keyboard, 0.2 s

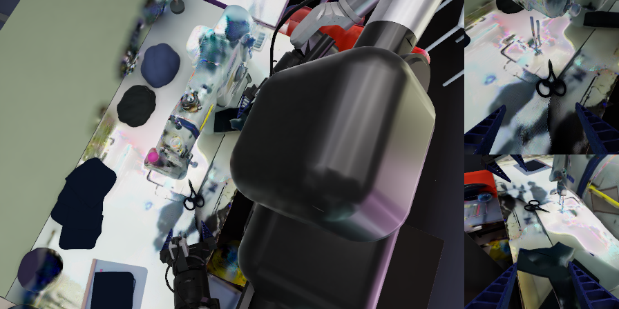R 48 749 235, -60 51 -62, -73 -1 69, 70. L -140 794 -86, -21 60 77, 97 1 25, 96. Camera 899, 0 98 18, 100 0 0

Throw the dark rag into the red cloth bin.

R> d25 r23 w24 i1 q2 l1 x6
